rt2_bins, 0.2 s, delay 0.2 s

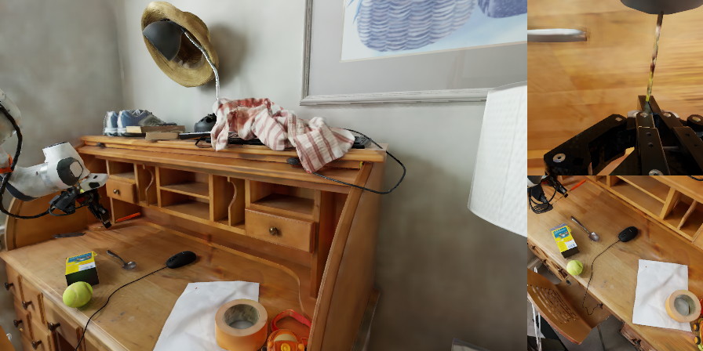R 614 409 87, 37 2 -93, -3 100 1, 4. Camera 246 -671 478, 77 61 -20, 63 -78 0

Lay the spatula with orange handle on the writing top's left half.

0 128 127 118 129 128 128 254
